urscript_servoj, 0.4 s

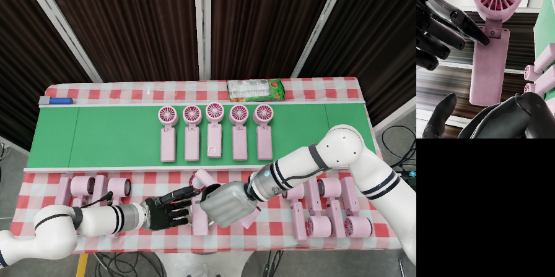R joints 57 -85 74 -75 123 81 64, 322 -43 221, 20 -20 -96, -66 69 -28, 28, tips -28 99 110, -47 122 132, -42 84 79, -49 82 58, -69 84 49. L joints -33 -75 -47 -112 -82 30 30, 333 34 207, 66 -73 19, 8 -18 -98, 68, tips 19 86 127, 36 141 141, 40 86 94, 46 86 65, 62 90 52. Camera 209 -6 889, 37 1 -93, 3 -100 0
servoj([0.9948, -1.4771, 1.2988, -1.3093, 2.1520, 1.4117, 1.1168]) # right
rq_move(188) # right
set_thumb([-0.028, 0.099, 0.110]) # right
set_index([-0.047, 0.122, 0.132]) # right
set_middle([-0.042, 0.084, 0.079]) # right
set_ring([-0.049, 0.082, 0.058]) # right
set_little([-0.069, 0.084, 0.049]) # right
servoj([-0.5703, -1.3091, -0.8257, -1.9532, -1.4269, 0.5270, 0.5154]) # left
rq_move(87) # left
set_thumb([0.019, 0.086, 0.127]) # left
set_index([0.036, 0.141, 0.141]) # left
set_middle([0.040, 0.086, 0.094]) # left
set_ring([0.046, 0.086, 0.065]) # left
set_little([0.062, 0.090, 0.052]) # left

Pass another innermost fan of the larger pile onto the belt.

rq_move(235) # right
set_index([-0.047, 0.121, 0.132]) # right
servoj([-0.7113, -1.3685, -0.8487, -1.8627, -1.4155, 0.5657, 0.4432]) # left
rq_move(73) # left
set_thumb([0.019, 0.087, 0.126]) # left
